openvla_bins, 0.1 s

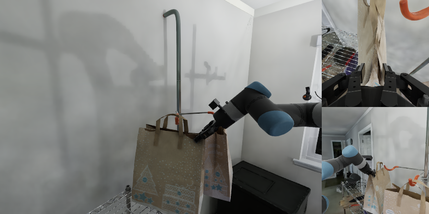R 161 129 660, -64 65 40, 41 -15 90, 33. Camera 576, 0 -99 -17

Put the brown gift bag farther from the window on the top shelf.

111 131 116 128 135 129 1
